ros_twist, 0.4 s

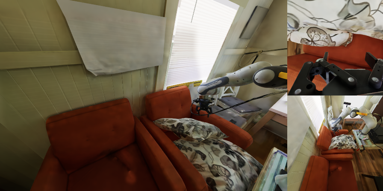R 528 -233 -98, -42 25 -87, 91 9 -41, 87. Camera 256 663 548, 73 -45 -52, -50 -86 3

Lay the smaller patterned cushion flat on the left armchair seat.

twist: {linear: {x: -0.015, y: 0.005, z: -0.100}, angular: {x: 0.00, y: 0.00, z: 0.01}}
gripper: {position: 0.088}
